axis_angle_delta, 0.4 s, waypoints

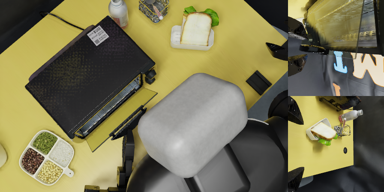R 261 -445 230, 74 32 -58, 37 -93 -4, 92. L 186 91 163, 86 -48 19, -25 -7 97, 34. Camera 92 85 1173, 17 -8 -98, -44 -90 0

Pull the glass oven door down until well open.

left position: 0.2 0.3 0.1; rotation: -0.28 0.96 0.00 8.2; gripper: 4.3
